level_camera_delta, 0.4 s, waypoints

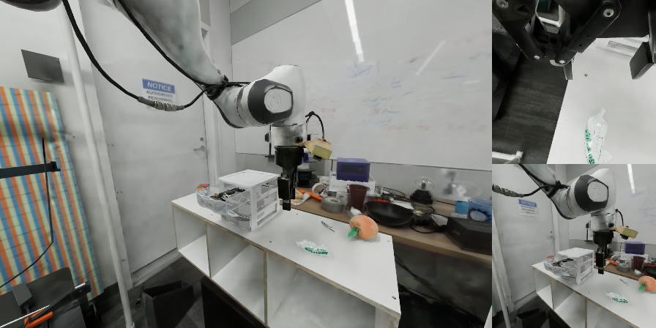R 119 200 435, 5 100 6, 44 -7 90, 66. Camera 351, -1 19 98, 100 3 0

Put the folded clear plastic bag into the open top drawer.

R568586483493493505499
